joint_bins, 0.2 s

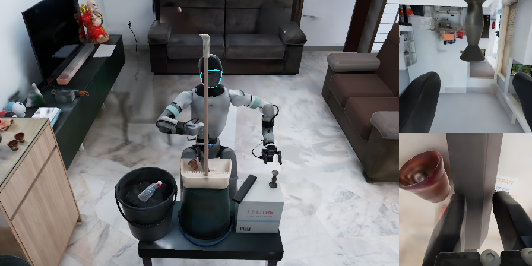R joints -66 -51 68 -24 -29 -20 80, 215 -62 811, 16 5 -98, -13 99 3, 22. L joints -10 71 -73 21 95 60 9, 260 294 793, 97 -13 -19, 13 99 -1, 67. Camera 1514 -216 1900, -81 8 -58, 10 99 0

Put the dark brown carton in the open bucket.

128 84 109 95 161 137 122 0 128 128 128 128 128 128 128 227
